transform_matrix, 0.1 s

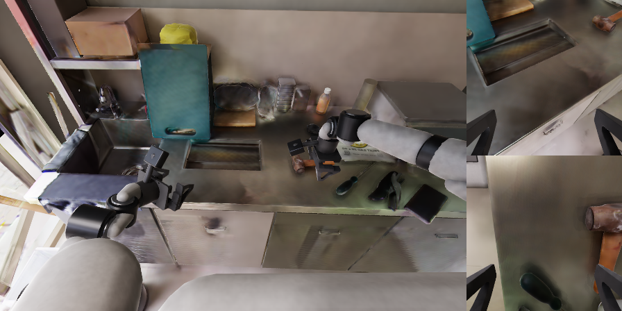R 557 -216 106, 0 0 -100, 100 1 0, 89. L 459 207 164, 71 -51 -48, -57 -82 3, 89. Base. Camera 65 63 660, 70 -1 -71, -1 -100 1
right matrix: -0.013 1.000 -0.001 0.557 1.000 0.013 0.004 -0.216 0.004 -0.001 -1.000 0.106; gripper: 0.089
left matrix: 0.413 -0.569 0.711 0.459 -0.252 -0.822 -0.510 0.207 0.875 0.031 -0.483 0.164; gripper: 0.089
base: 0.000 0.000 0.000

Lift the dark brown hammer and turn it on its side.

right matrix: -0.011 1.000 0.000 0.557 1.000 0.011 0.005 -0.215 0.005 0.000 -1.000 0.106
left matrix: 0.414 -0.568 0.711 0.459 -0.251 -0.822 -0.511 0.207 0.875 0.033 -0.483 0.165
base: 0.010 -0.001 0.000
